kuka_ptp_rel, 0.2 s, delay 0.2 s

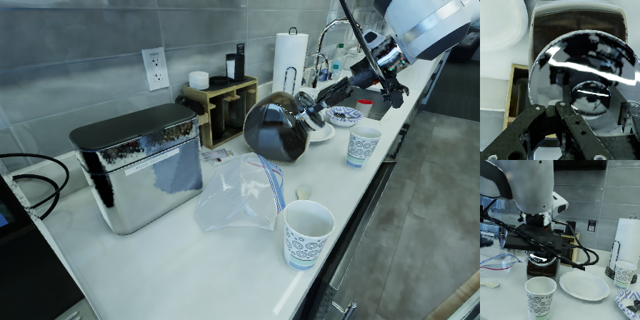R joints 0 -9 3 -144 77 154 -103, 552 67 184, 54 45 -71, -64 77 1, 43. Camera 82 568 413, 74 -39 -54, -46 -89 1

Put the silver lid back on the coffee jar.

PTP_REL {A1 0.05, A2 0.47, A3 0.13, A4 0.18, A5 0.68, A6 0.19, A7 -0.61}
GRIP(2.8)
